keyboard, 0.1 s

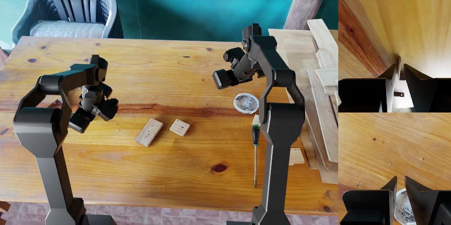R 233 681 641, -12 94 32, 94 0 35, 14. L -279 715 518, -32 94 13, -37 0 -93, 14. Camera 739, 0 80 60, 100 0 0

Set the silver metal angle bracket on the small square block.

L> a1 f2
